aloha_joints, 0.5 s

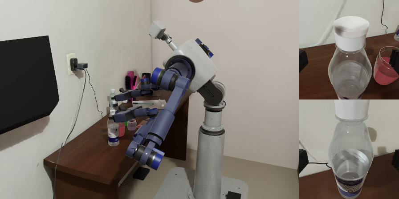R joints -2 98 12 -90 -33 107 81, 658 -74 172, 90 -29 -32, -30 -95 0, 82. L joints 29 38 -7 -141 49 71 -83, 480 282 195, 91 -26 -33, -28 -96 -1, 82. Base. Camera -252 1620 847, 34 -87 -34, -93 -36 0
[0.508, 0.656, -0.119, -2.454, 0.859, 1.232, -1.448, 1.00, -0.026, 1.708, 0.215, -1.570, -0.577, 1.869, 1.409, 1.00, 0.000, 0.000, 0.000]

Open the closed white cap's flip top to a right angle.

[0.438, 0.720, -0.166, -2.586, 0.613, 1.385, -1.264, 1.00, -0.028, 1.702, 0.218, -1.552, -0.575, 1.845, 1.420, 1.00, 0.000, 0.000, 0.001]
